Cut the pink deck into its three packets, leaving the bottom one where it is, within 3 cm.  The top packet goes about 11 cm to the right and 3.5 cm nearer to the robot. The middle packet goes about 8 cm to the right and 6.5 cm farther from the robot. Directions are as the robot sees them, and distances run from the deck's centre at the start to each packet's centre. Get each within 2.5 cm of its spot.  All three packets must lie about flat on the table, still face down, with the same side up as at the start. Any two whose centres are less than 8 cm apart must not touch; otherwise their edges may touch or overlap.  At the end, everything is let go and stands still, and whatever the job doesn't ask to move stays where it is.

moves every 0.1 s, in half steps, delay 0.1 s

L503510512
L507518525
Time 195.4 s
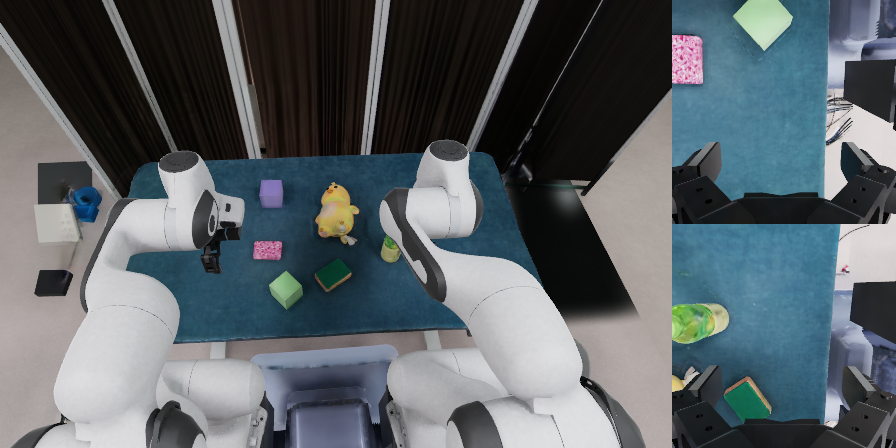C556 R552721377500600499507499400085e561636259 L431722369501600498503498400085e435637253

L515538546
L524556562
L529566569
L533574575496500500500
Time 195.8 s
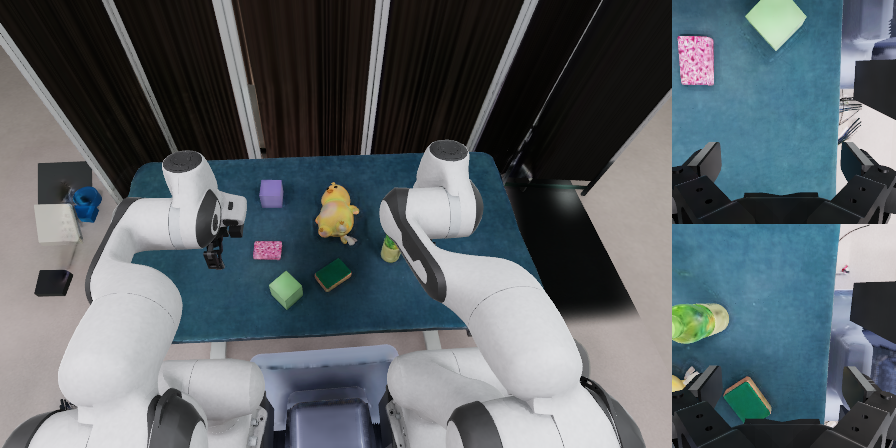C556 R552721377500600499507499400085e561636259 L432727375500600500502500400085e435634259

L536576578
L537576581
L532558563
L531560561
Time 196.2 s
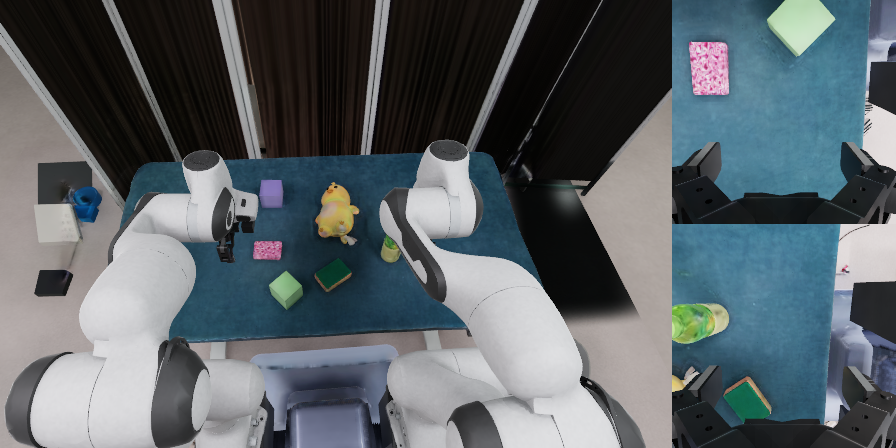C556 R552721377500600499507499400085e561636259 L435736384499600500501500400085e435630272

L530562563497498497500
L530570567
L527560553
L529566554
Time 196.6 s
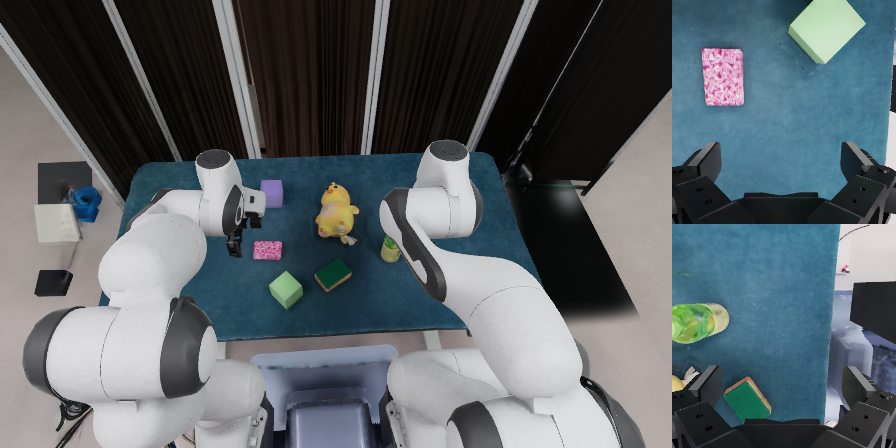C556 R552721377500600499507499400085e561636259 L437744392500600500500500400085e435628285

L530570556
L533578562498498499500
L526566550
L525574550
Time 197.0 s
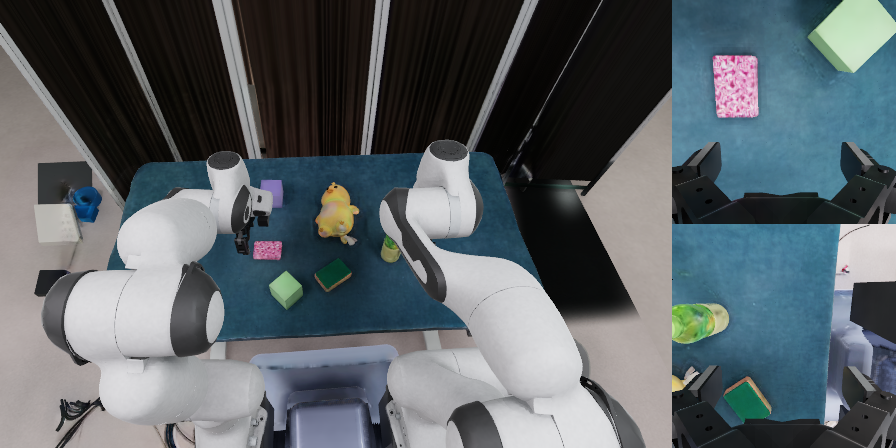C556 R552721377500600499507499400085e561636259 L440752399500600500500500400085e435629298

L524578551
L522586555
L520572545
L519578543
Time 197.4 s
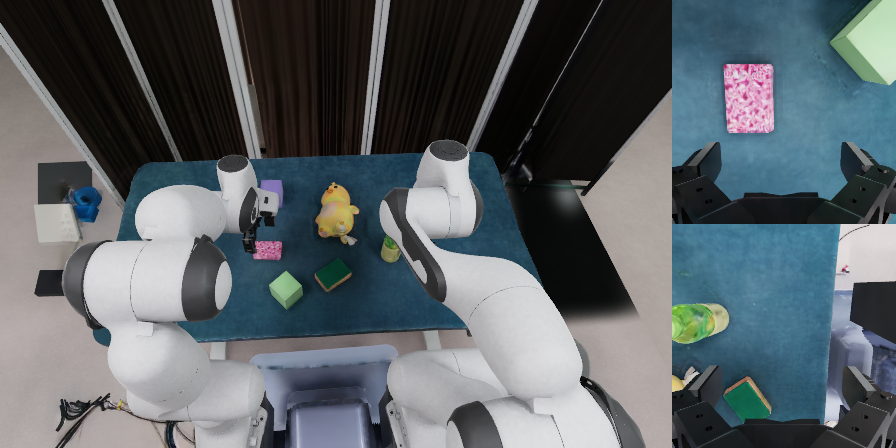C556 R552721377500600499507499400085e561636259 L443762405500600500500500400085e436631310

L519584543499500502500
L518578540
L516578535
L513572530
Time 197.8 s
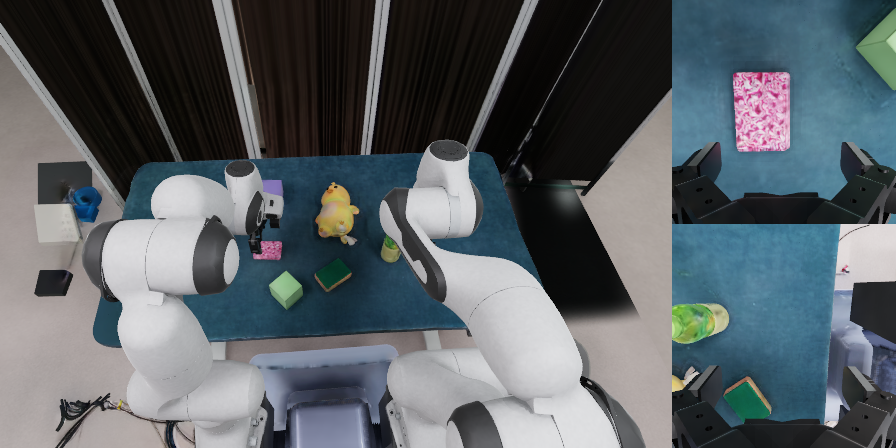C556 R552721377500600499507499400085e561636259 L445773410501600499499499400085e436635321

L511564526
L508550521
L507542518
L506536516
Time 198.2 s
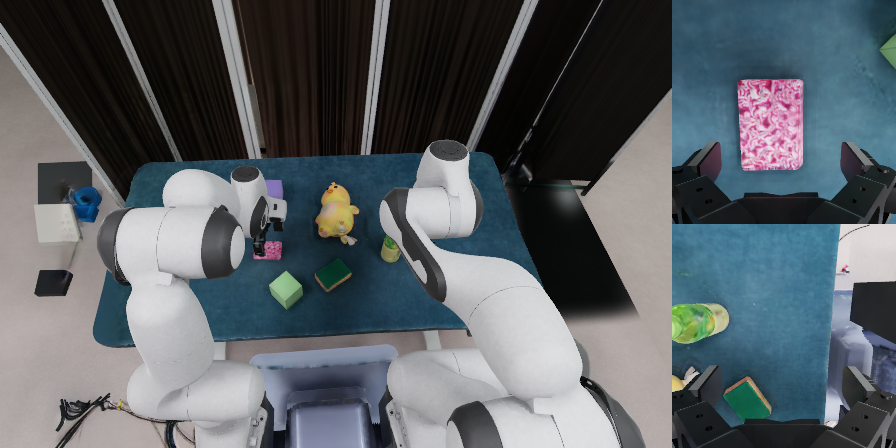C556 R552721377500600499507499400085e561636259 L446781413501600499499499400085e436639330

L505532513
L505530513
L504528510
L504530510
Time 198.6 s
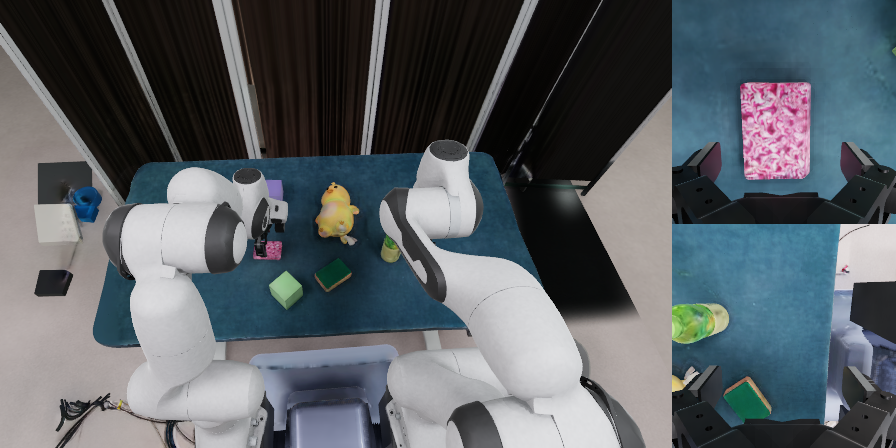C556 R552721377500600499507499400085e561636259 L446784414501600499499499400085e437641332

L504530510
L504526510
L503520508
L503516508
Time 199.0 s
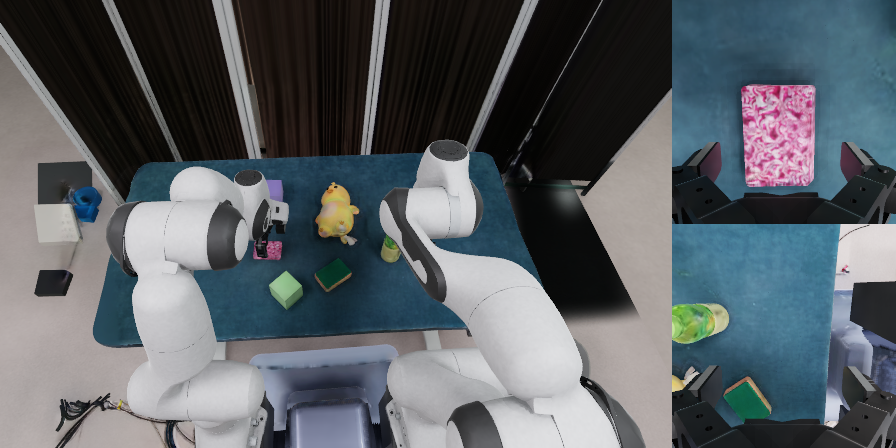C556 R552721377500600499507499400085e561636259 L447786415501600499499499400085e437642334

L502512505
L502510505
L502510505
L502510505
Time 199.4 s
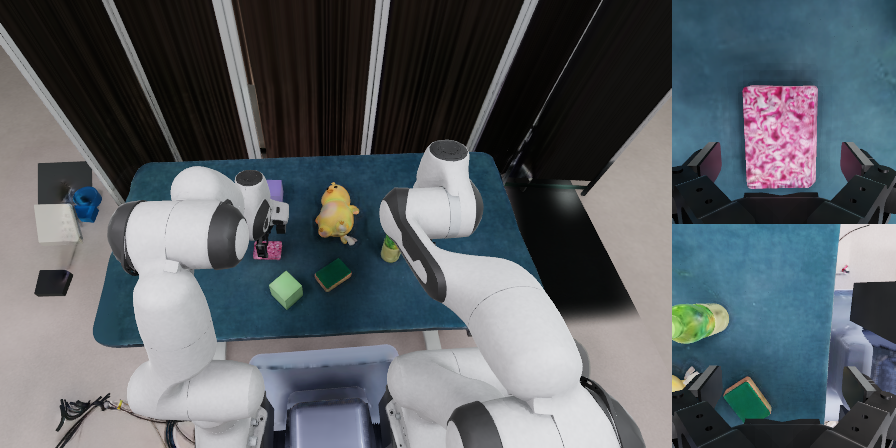C556 R552721377500600499507499400085e561636259 L447787415500600499499499400085e437642335

L501510503
L499506502
hold
hold
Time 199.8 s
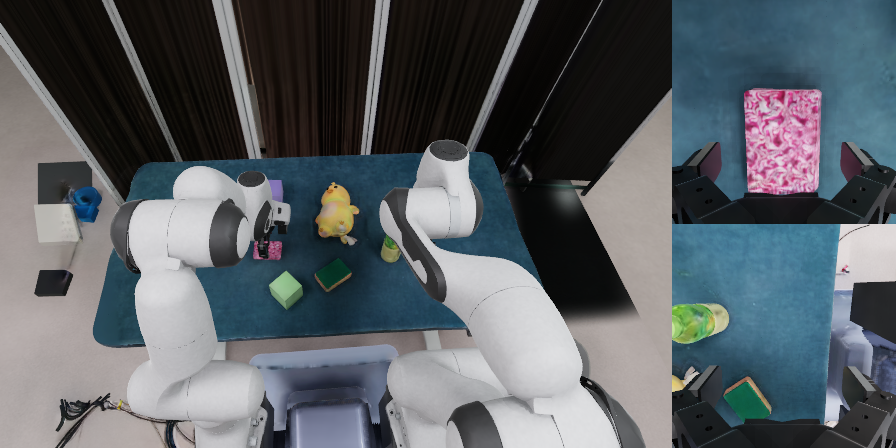C556 R552721377500600499507499400085e561636259 L447788415500600499500499400085e437643336

L496496500
L498496499
hold
hold
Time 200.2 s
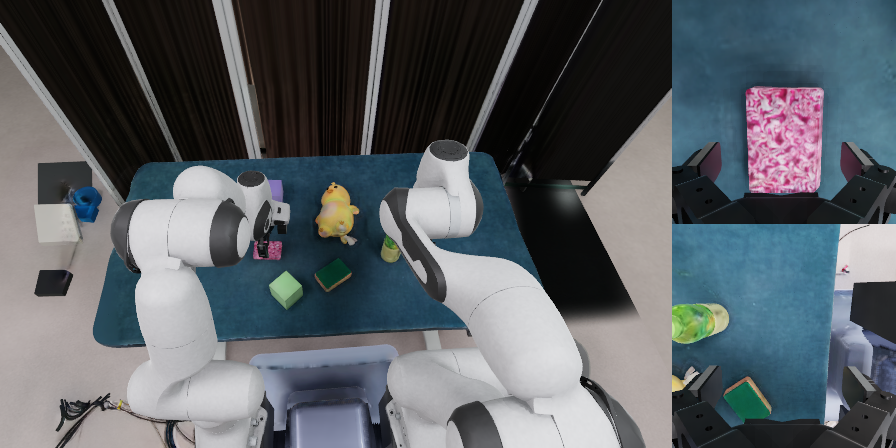C556 R552721377500600499507499400085e561636259 L447789416500600499500499400085e437643337

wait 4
L497506497
L497514497
L497520497
L499522497
L499526497
L501528498
L501530498
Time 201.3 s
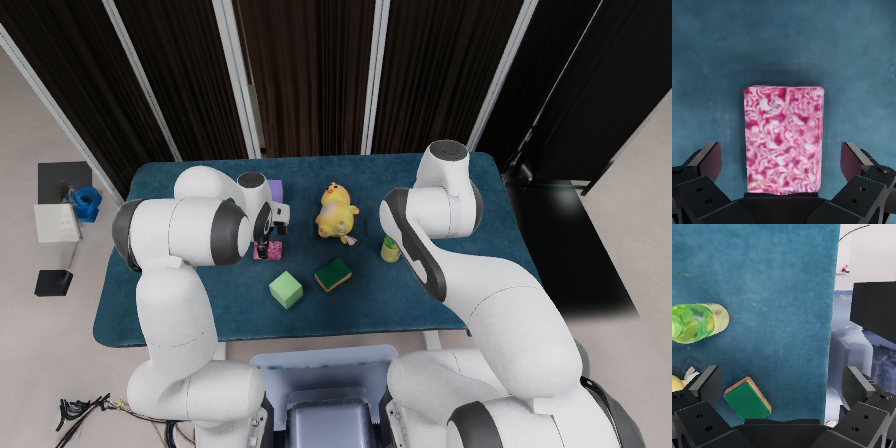C556 R552721377500600499507499400085e561636259 L447790416500600499500499400085e437644337

L501528498
L500526500
L500520500
L501514503
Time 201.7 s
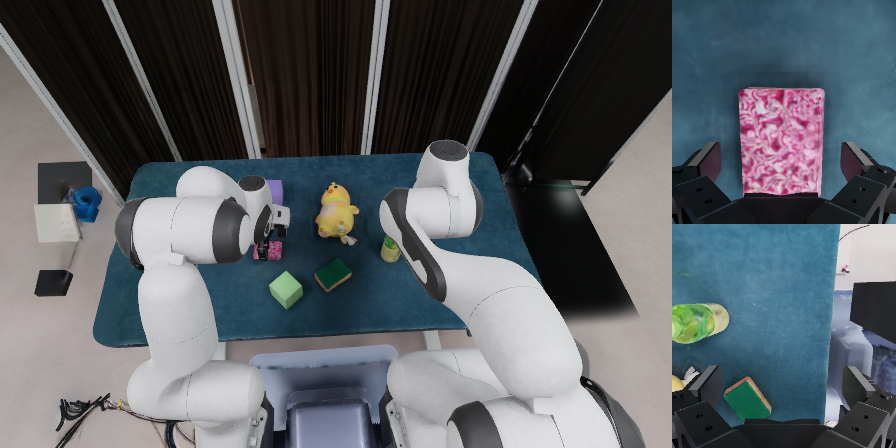C556 R552721377500600499507499400085e561636259 L446793415500600499500499400085e437645339

L501510503
L501508503
L501508503
L501508503
L501508503
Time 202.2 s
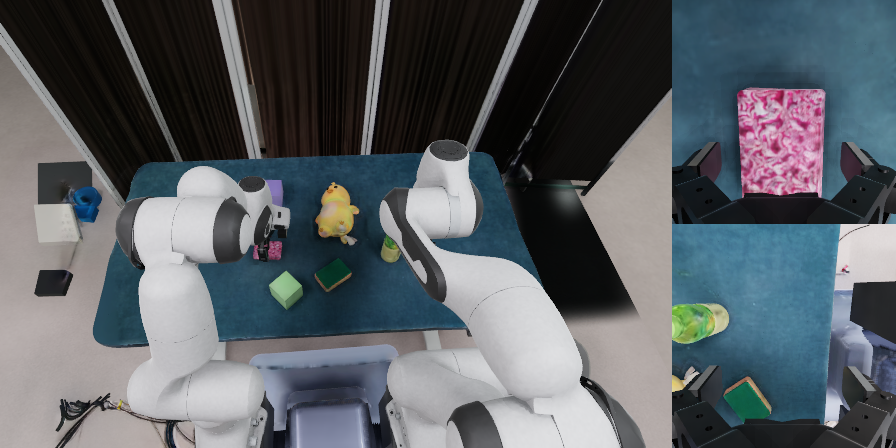C556 R552721377500600499507499400085e561636259 L447793415500600499500499400085e437646340

L501506503
hold
hold
hold
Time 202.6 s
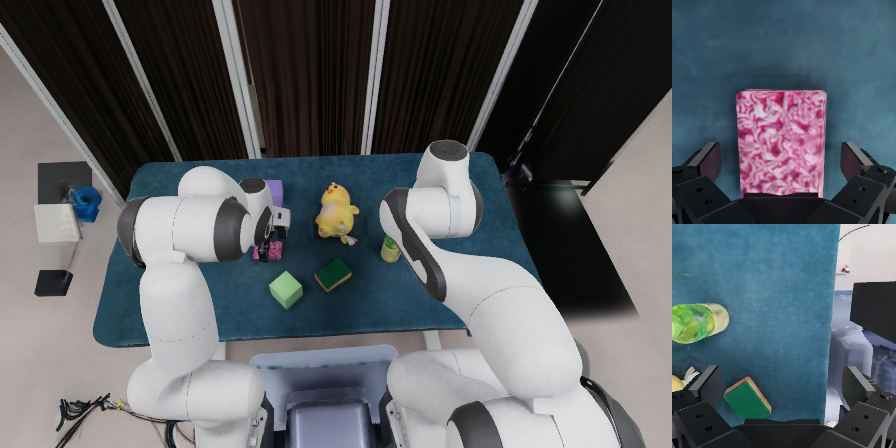C556 R552721377500600499507499400085e561636259 L447794415500600499500499400085e437646340

hold
hold
hold
hold
L499498497500500500460
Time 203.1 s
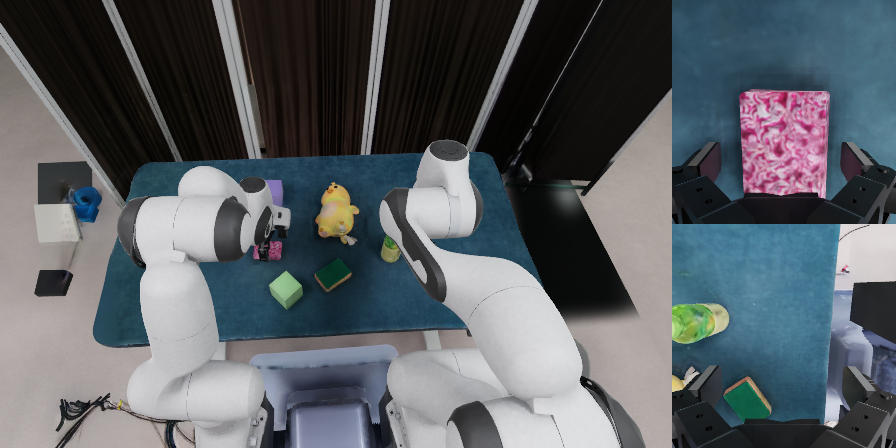C556 R552721377500600499507499400085e561636259 L447794416500600499500499400085e437646340

L499498497500500500460
L499498497500500500460
L499498497500500500460
L499500497500500500460
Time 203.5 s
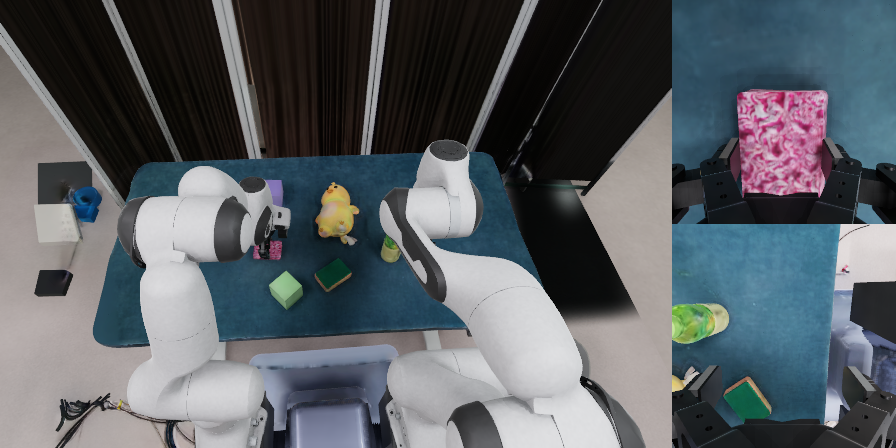C556 R552721377500600499507499400085e561636259 L447794416500600499500499400055e437646340

L499500497500500500460
L499500497500500500460
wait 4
L499486497
L499472497
L499458497
L499444497
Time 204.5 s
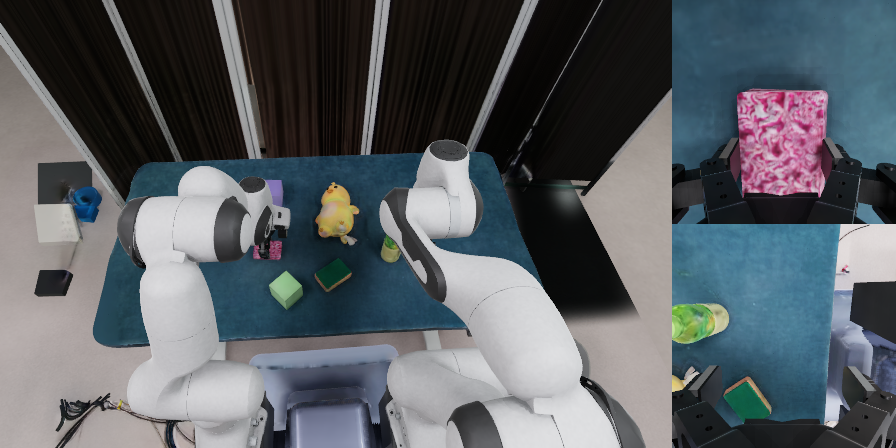C556 R552721377500600499507499400085e561636259 L447794416500600499500499400055e437646340

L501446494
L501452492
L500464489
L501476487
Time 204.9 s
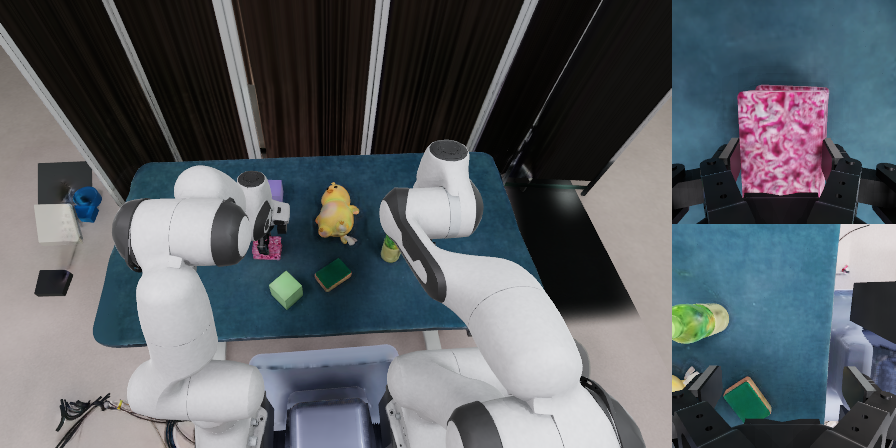C556 R552721377500600499507499400085e561636259 L446789417499600500500500400051e437644337

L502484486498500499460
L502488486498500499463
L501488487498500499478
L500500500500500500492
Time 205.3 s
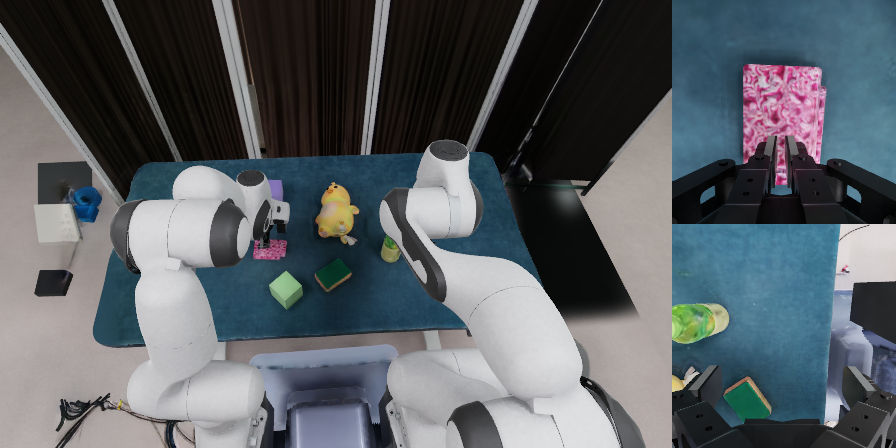C556 R552721377500600499507499400085e561636259 L446788417499600500500500400005e437643336

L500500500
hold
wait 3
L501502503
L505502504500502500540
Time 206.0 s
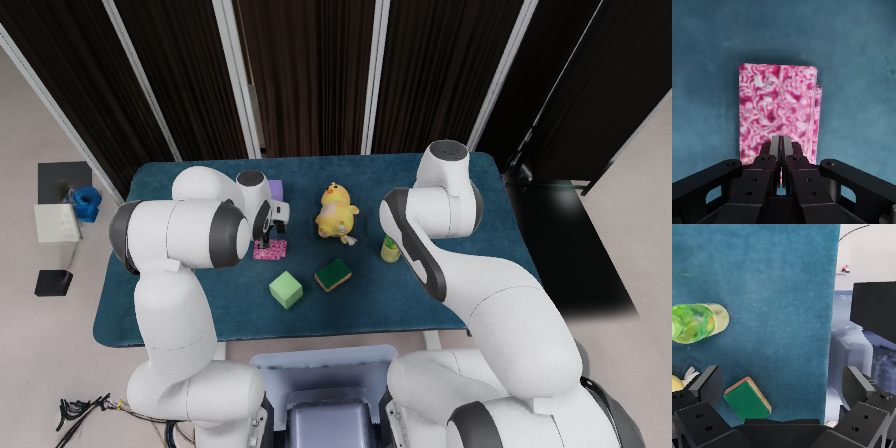C556 R552721377500600499507499400085e561636259 L446787416499600500500500400001e437643336

L508502506500502500540
L515504506500504500540
L518504508500506500540
L520506509501506498540
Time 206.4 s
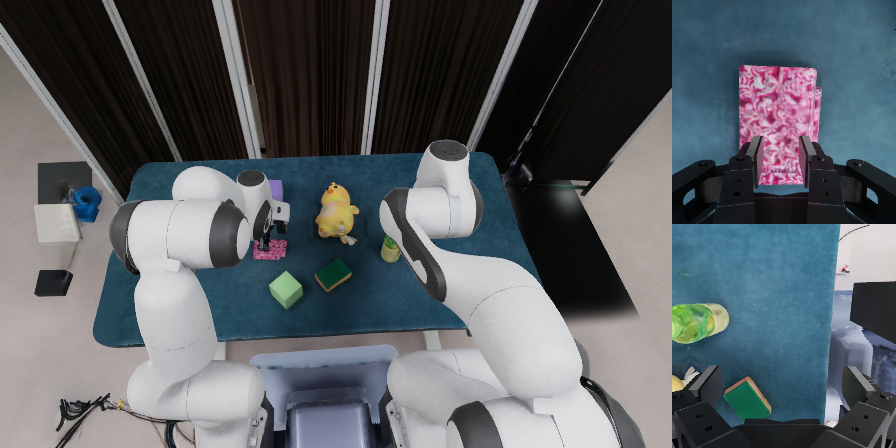C556 R552721377500600499507499400085e561636259 L447787416499600500499500400033e437643336

L519508510501506498540
L517512511501506498534
L514514513500506500522
L512520514500504500510
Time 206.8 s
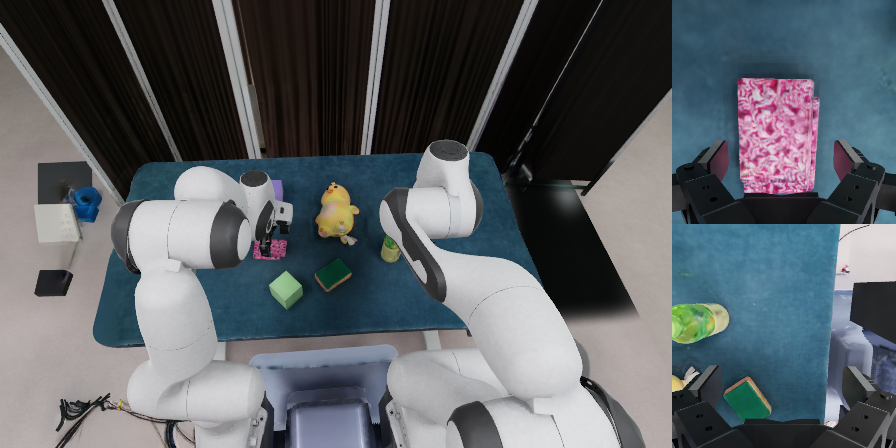C556 R552721377500600499507499400085e561636259 L449787416500600500498500400080e438643336

L509524515
L506530516
L506534518
L505530519
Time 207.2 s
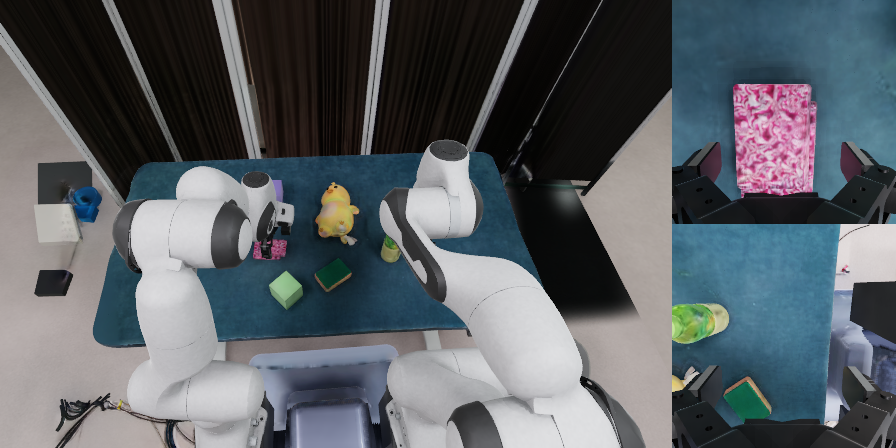C556 R552721377500600499507499400085e561636259 L450789415500600499497499400085e438643336

L505530519
L504530521
L504530521
L504528521
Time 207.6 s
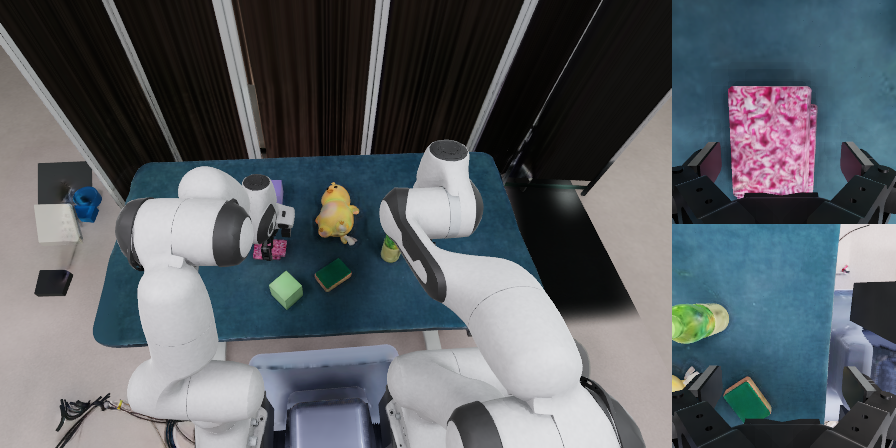C556 R552721377500600499507499400085e561636259 L450791415500600499497499400085e438644338

L504528521
L504522521
L504518521
L503516523
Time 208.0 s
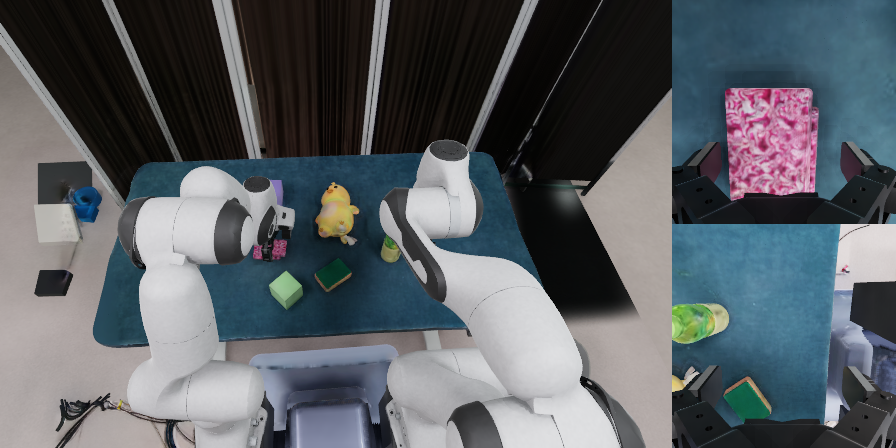C556 R552721377500600499507499400085e561636259 L450793415500600499497499400085e438645339

L503514523
L502514520
L503514519
L502512512
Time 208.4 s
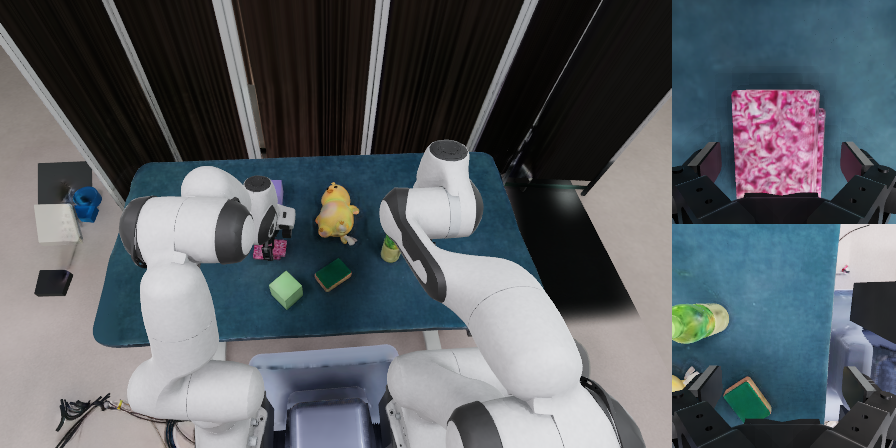C556 R552721377500600499507499400085e561636259 L451794417500600500496500400085e438646340

L499508506
hold
L498496499
L498494499
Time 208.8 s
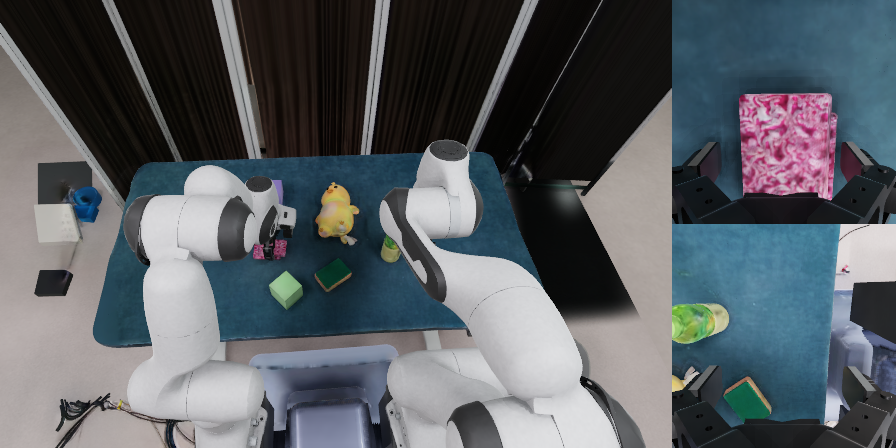C556 R552721377500600499507499400085e561636259 L451795418500600500496500400085e439648342

L499494497
L499494497
L500494496
L500494496
L500494496
L500494496
L500494496
L500496496
L498496495
L499498493
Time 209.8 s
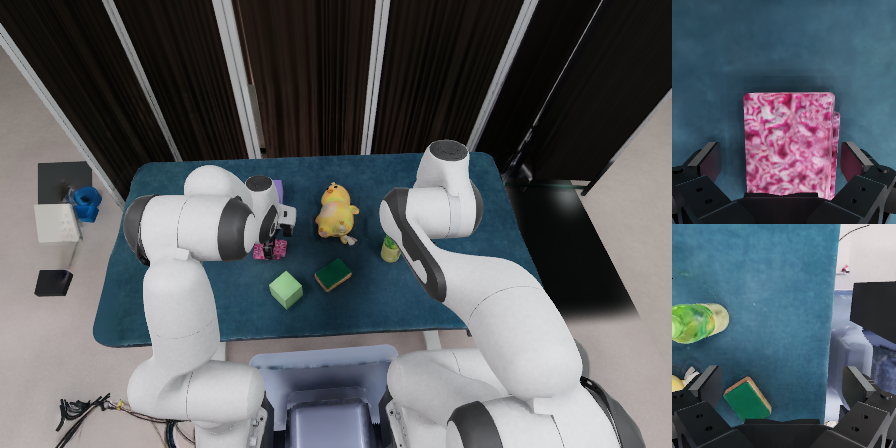C556 R552721377500600499507499400085e561636259 L451795418500600500496500400085e439648342

L499500493
L499500493
L498500495
hold
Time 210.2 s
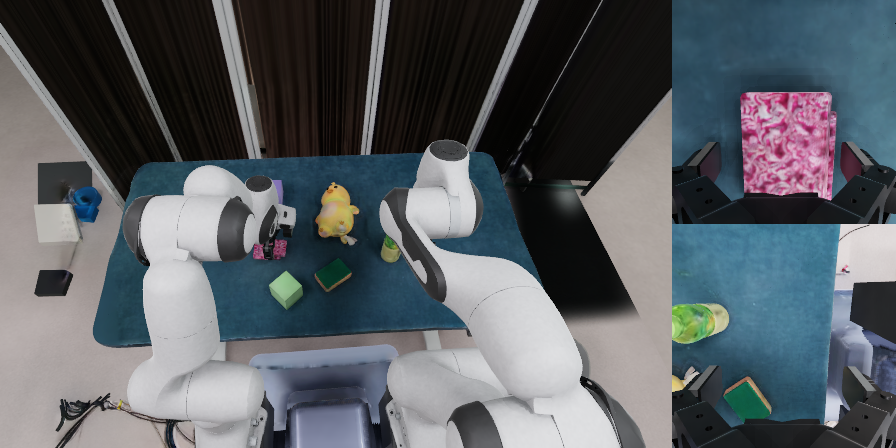C556 R552721377500600499507499400085e561636259 L451795418500600500496500400085e439647341

hold
hold
hold
L500500500500502500460
L500500500498502499460
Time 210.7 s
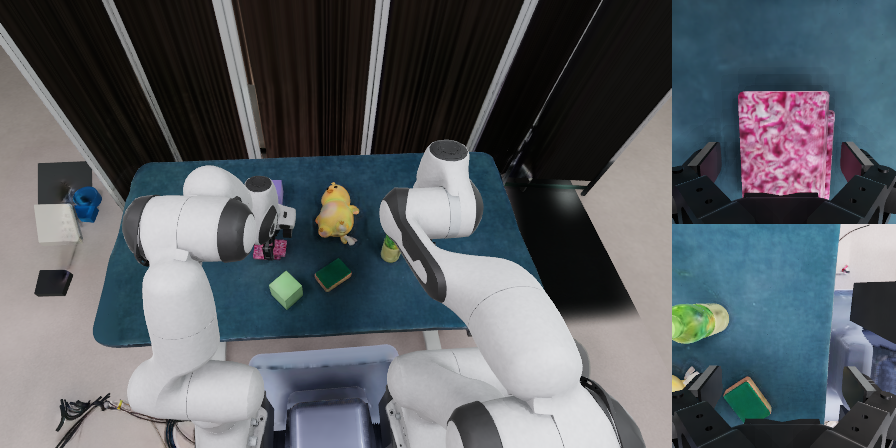C556 R552721377500600499507499400085e561636259 L450795417500600500496500400084e439647341

L500500500498502499460
L500500500498502499460
L501500503501502498460
L501502503501502498460
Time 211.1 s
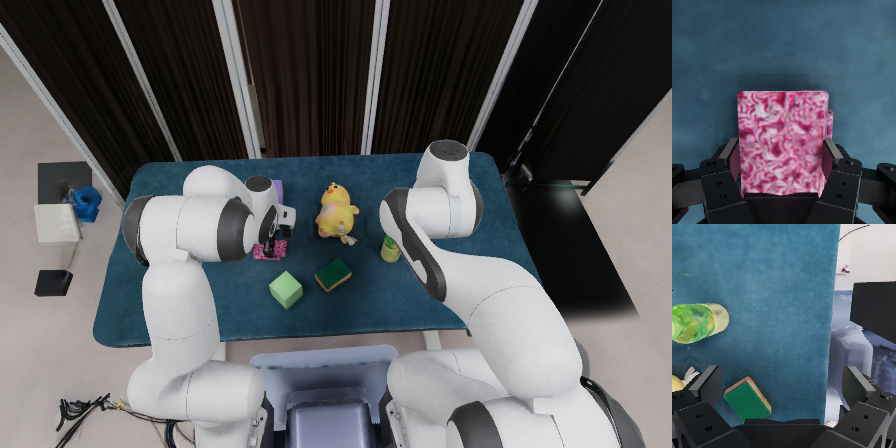C556 R552721377500600499507499400085e561636259 L450794417499600500496500400055e439647341

L501502503501502498460
hold
hold
hold
hold
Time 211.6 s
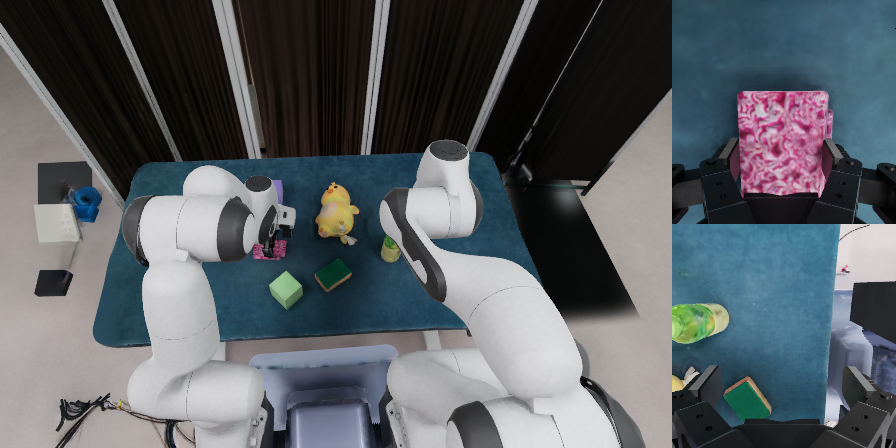C556 R552721377500600499507499400085e561636259 L450794417499600500496500400055e439647341

L503492503
L503482503
L504470502
L502460501
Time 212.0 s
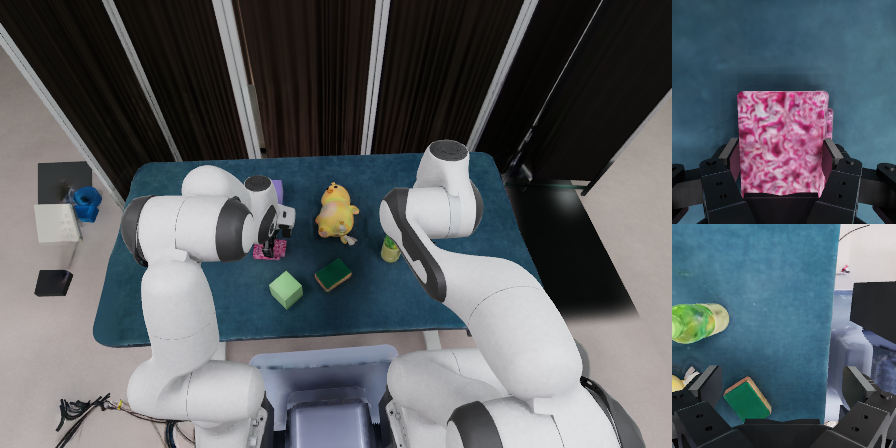C556 R552721377500600499507499400085e561636259 L450794417500600500495500400055e438647341

L501454498
L501454494
L501464492
L502478490
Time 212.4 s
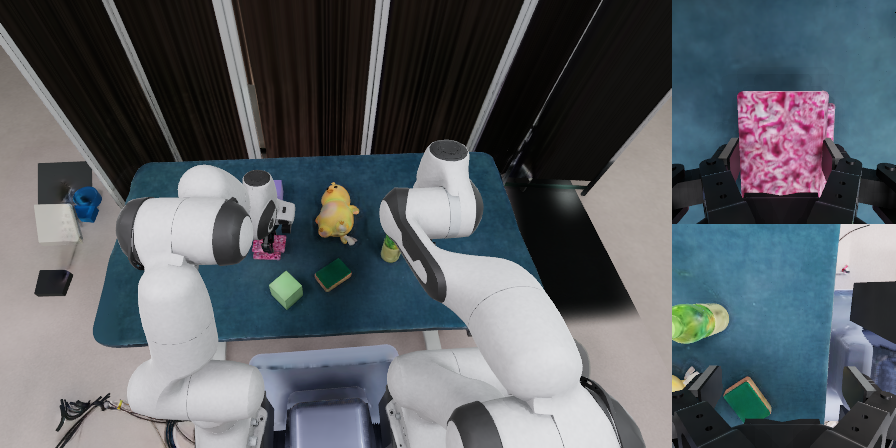C556 R552721377500600499507499400085e561636259 L450788419500600501495501400055e438644338

L503488488
L503496488
L503496488
L502496490
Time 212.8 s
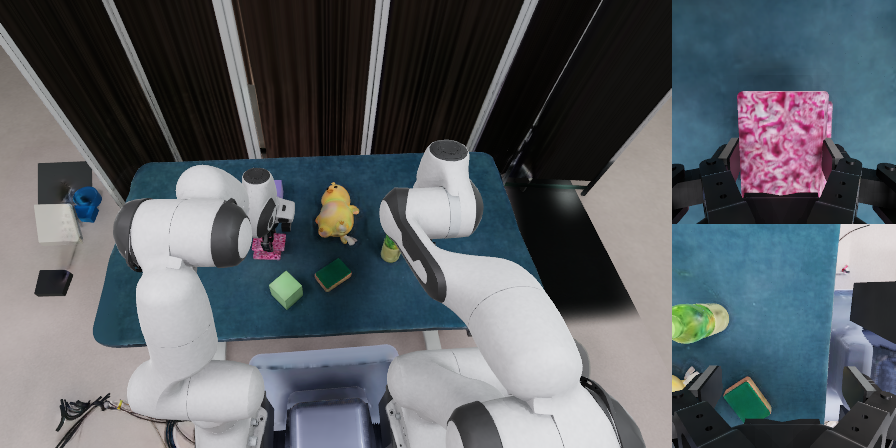C556 R552721377500600499507499400085e561636259 L450787419500600501495501400055e438644337

L501496492
L502494494
L502494496
hold
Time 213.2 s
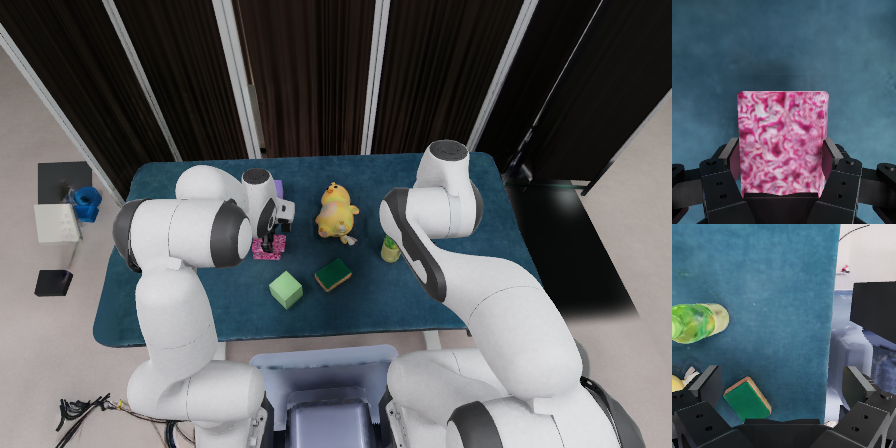C556 R552721377500600499507499400085e561636259 L450787418500600500495500400055e438643336

hold
hold
hold
hold
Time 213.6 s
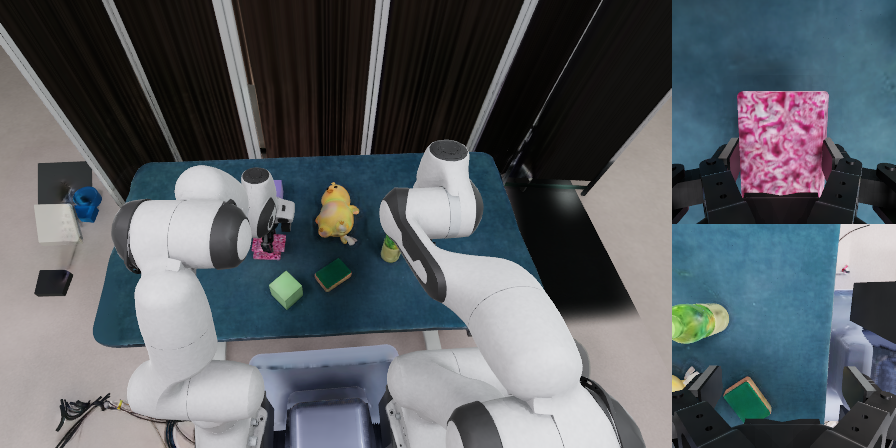C556 R552721377500600499507499400085e561636259 L450786417500600500495500400055e438643336

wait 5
L512502514
L521500526500498500490
L542500548500496500490
L558500568499494502490
L560506573499492502490
L561522576499490502490
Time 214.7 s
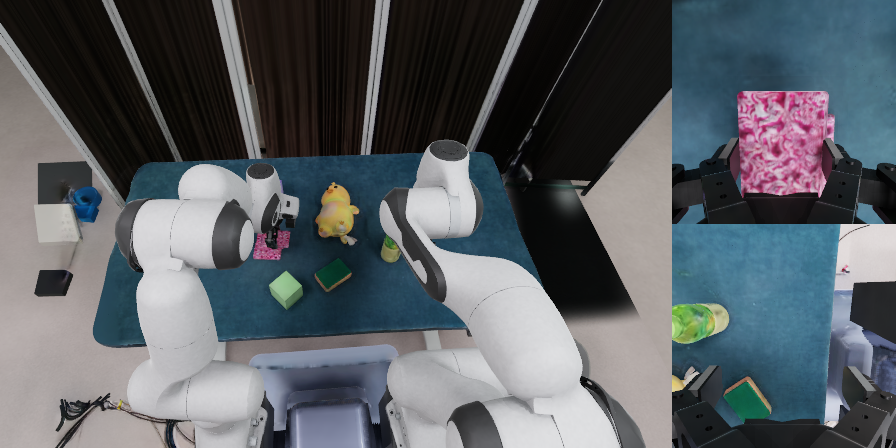C556 R552721377500600499507499400085e561636259 L455784421501600500495500400055e439644337

L553536570499490502490
L543544564499490502490
L530540552499490502490
L517542542499492502490
